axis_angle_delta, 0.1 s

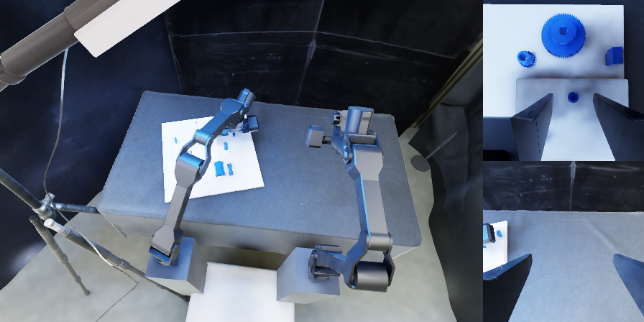R 357 -246 286, 77 2 -64, 1 -100 -2, 86. L 508 83 57, 36 10 -93, 27 -96 0, 42. Camera -168 7 952, 51 3 -86, 8 -100 2

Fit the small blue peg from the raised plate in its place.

right position: 0.0 0.0 0.0
left position: 0.0 0.0 -0.4; rotation: 0.05 0.07 -1.00 0.4; gripper: 2.8
